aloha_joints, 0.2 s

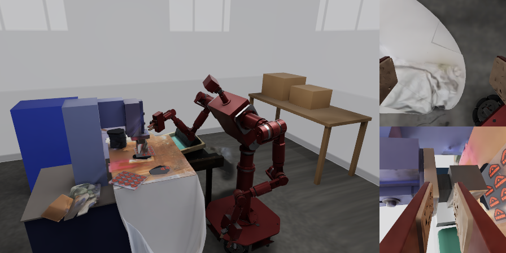R joints 154 -78 -75 -109 54 73 60, 684 -275 156, 84 52 -16, -13 -10 -99, 15. L joints 63 90 -74 -78 8 51 -19, 432 395 -396, 34 -1 -94, -1 -100 1, 74. Base. Head -22 55. Camera 1130 1389 788, -39 -85 -34, -91 42 0
[1.106, 1.568, -1.300, -1.355, 0.141, 0.886, -0.331, 1.00, 2.694, -1.353, -1.313, -1.899, 0.940, 1.268, 1.054, 0.20, 0.000, 0.000, 0.000, -0.385, 0.959]

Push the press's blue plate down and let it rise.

[1.106, 1.568, -1.300, -1.355, 0.141, 0.886, -0.331, 1.00, 2.736, -1.468, -1.385, -1.911, 0.754, 1.188, 1.114, 0.00, 0.000, 0.000, 0.000, -0.382, 0.958]
